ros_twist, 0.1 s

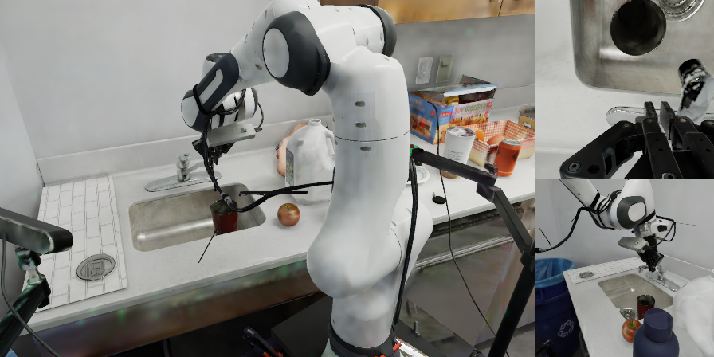R 640 -39 134, 30 -3 -95, 13 99 1, 12. Camera -328 443 675, 71 -50 -49, -58 -82 -1

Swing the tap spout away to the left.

twist: {linear: {x: 0.004, y: 0.181, z: -0.008}, angular: {x: 0.00, y: 0.00, z: 0.00}}
gripper: {position: 0.012}
